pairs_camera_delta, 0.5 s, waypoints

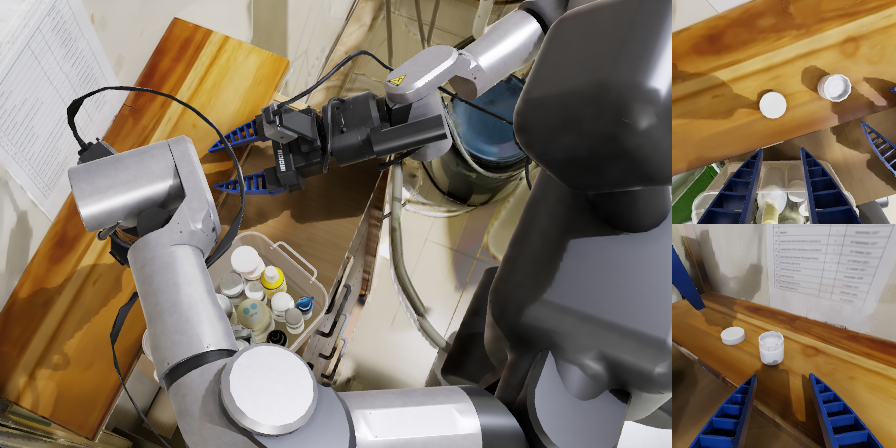R -161 -79 1174, -95 24 18, -18 -93 32, 51. L -224 16 1076, -13 19 97, 65 -72 23, 37. Camera 1112, 0 -33 -95

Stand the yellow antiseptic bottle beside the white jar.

R: position x=+66 y=-61 z=+6 rotation rx=-0.1 ry=+1.1 rz=+3.4 grip=+1 | L: position x=+79 y=+19 z=-35 rotation rx=+3.4 ry=+3.2 rz=+17.4 grip=-1
